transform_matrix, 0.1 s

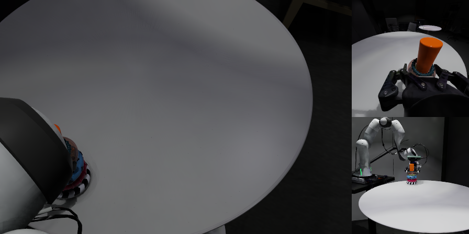R 568 52 102, 38 -82 -42, -91 -42 0, 88. Camera -2 -7 938, 55 -19 -81, -34 -94 -1
matrix: 0.180 -0.906 0.383 0.568 -0.383 -0.423 -0.821 0.052 0.906 0.001 -0.424 0.102; gripper: 0.088

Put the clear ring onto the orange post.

matrix: 0.180 -0.907 0.381 0.558 -0.381 -0.422 -0.823 0.071 0.907 0.003 -0.421 0.105
